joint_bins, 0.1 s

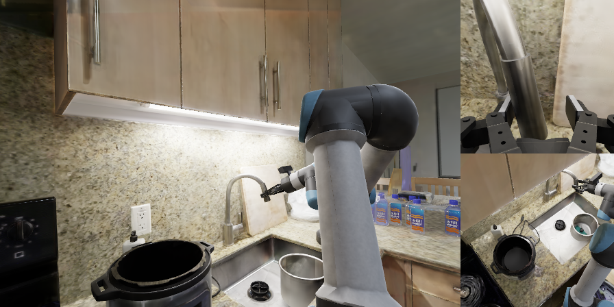R joints -240 -63 100 -167 -35 -44, 627 -416 405, 89 8 -44, 9 -100 0, 53. Camera 40 396 599, 72 -70 0, -70 -72 -2

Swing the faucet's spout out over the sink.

128 128 128 127 128 128 160
